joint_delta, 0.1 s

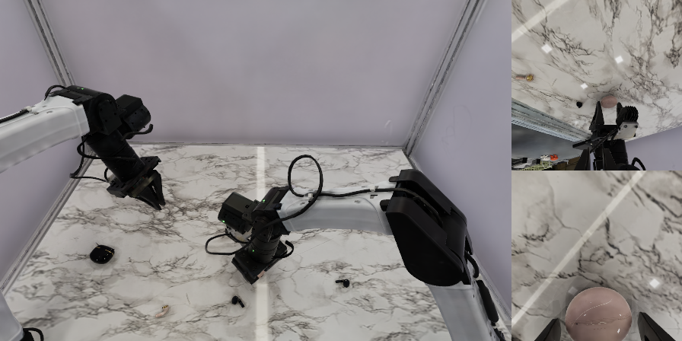R joints 60 125 93 -50 3 16, 237 -19 22, 13 10 -99, 68 -73 2, 64. L joints -23 103 96 -79 26 -84, 288 196 189, -10 -42 -90, 87 -47 13, 12. Camera -158 -6 673, 75 -1 -66, 0 -100 2

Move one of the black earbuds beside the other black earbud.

R492453496458496469494 L500500500500500500499
